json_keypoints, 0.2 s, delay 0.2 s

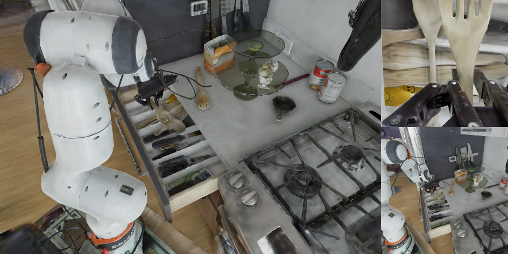R 459 280 -21, 10 -9 -99, -94 33 -12, 23. Camera -89 -359 779, 52 41 -75, 62 -78 0
{"arm": {"points": [447.2, 291.2, 97.4, 479.2, 273.1, -18.8, 438.9, 287.2, -24.1]}}

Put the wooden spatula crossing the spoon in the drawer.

{"arm": {"points": [451.5, 292.2, 48.0, 474.0, 278.0, -69.4, 455.1, 284.6, -72.1]}}
